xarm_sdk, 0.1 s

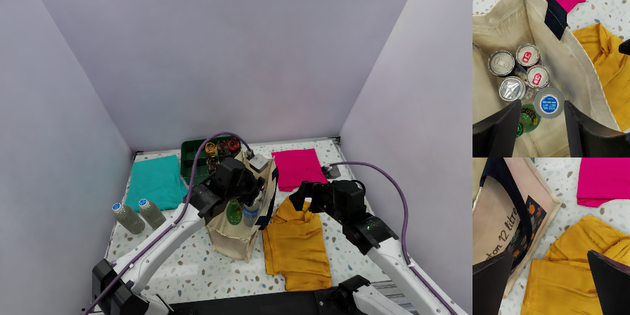R 300 -197 231, 83 28 -48, 14 -94 -32, 85. L 324 -19 269, 55 -61 -57, -75 -67 0, 49. Camera -42 51 901, 62 -4 -78, -9 -100 -2
right.set_servo_cartesian([299.8, -197.0, 231.5, -145.9, -54.9, -20.8])
right.set_gripper_position(850)
left.set_servo_cartesian([324.3, -18.7, 268.6, 179.8, -55.2, -48.1])
left.set_gripper_position(488)

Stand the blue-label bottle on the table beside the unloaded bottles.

right.set_servo_cartesian([299.9, -197.1, 231.6, -145.9, -54.9, -20.8])
left.set_servo_cartesian([319.6, -21.6, 240.1, 179.5, -52.7, -48.4])
left.set_gripper_position(496)
